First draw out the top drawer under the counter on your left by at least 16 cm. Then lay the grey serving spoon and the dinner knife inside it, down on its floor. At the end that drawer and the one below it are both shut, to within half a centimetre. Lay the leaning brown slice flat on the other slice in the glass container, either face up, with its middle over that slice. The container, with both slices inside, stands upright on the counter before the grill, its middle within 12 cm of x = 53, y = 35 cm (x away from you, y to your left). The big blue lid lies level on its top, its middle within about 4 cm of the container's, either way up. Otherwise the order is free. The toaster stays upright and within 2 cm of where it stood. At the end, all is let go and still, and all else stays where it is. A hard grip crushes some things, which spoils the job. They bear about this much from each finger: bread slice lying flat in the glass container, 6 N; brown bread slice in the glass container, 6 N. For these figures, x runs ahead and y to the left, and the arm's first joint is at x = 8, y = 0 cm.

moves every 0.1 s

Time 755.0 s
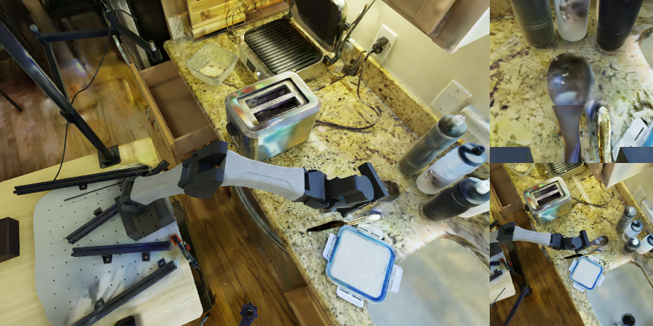C562 R581692315577559523529500404020

R500503501
R500503501
R500503501
R500502501
R500502501
R500502501
R500502501
R486501499499497502490
R472499498498494504490
R450491494496488504490
R437477488494484502490
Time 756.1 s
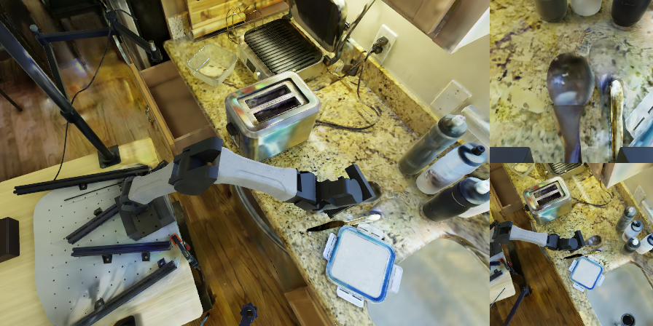C562 R571696315571565527534502406020

R431467484492481500490
R432466484491479499490
R431473487490478500490
R429482489490477501490
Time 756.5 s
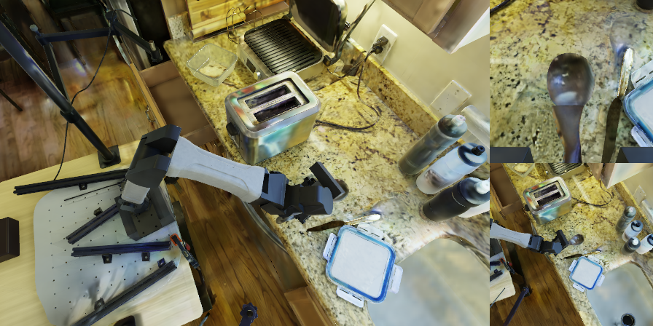C562 R542686309560572535552499415020

R428487488490476503490
R428488487489476503490
R429488486489476502490
R428489486489476502490
